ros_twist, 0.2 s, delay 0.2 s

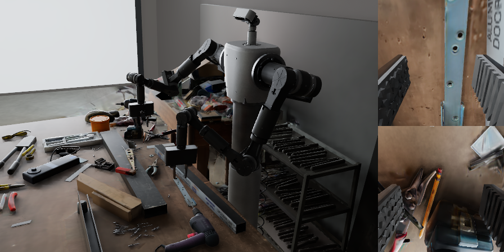R 476 -429 116, -1 -1 -100, 100 -1 -1, 56. L 449 198 80, 4 -2 -100, -100 5 -4, 45. Camera 944 1678 893, -32 -88 -34, -94 34 0

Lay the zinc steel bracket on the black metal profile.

right_twist: {linear: {x: 0.000, y: 0.000, z: 0.000}, angular: {x: 0.00, y: 0.00, z: 0.00}}
right_gripper: {position: 0.057}
left_twist: {linear: {x: -0.050, y: 0.044, z: -0.096}, angular: {x: 0.03, y: 0.16, z: 0.11}}
left_gripper: {position: 0.044}
